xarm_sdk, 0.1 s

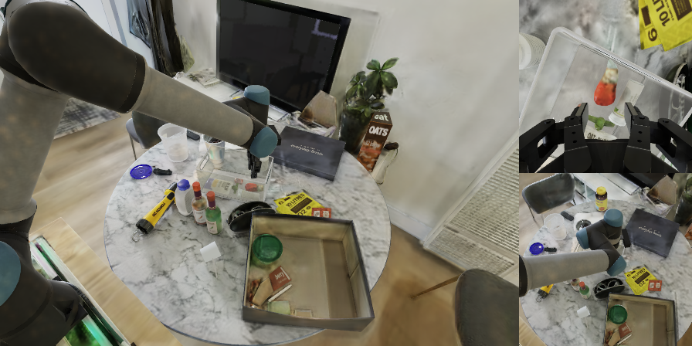R 668 -65 108, -6 -1 -100, -65 -76 5, 43. Camera 122 -470 729, 60 41 -68, 60 -80 4
arm.set_servo_cartesian([668.5, -65.1, 108.4, 177.3, 2.0, -40.5])
arm.set_gripper_position(428)

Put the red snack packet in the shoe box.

arm.set_servo_cartesian([666.6, -64.2, 78.4, 177.1, 2.2, -40.3])
arm.set_gripper_position(427)
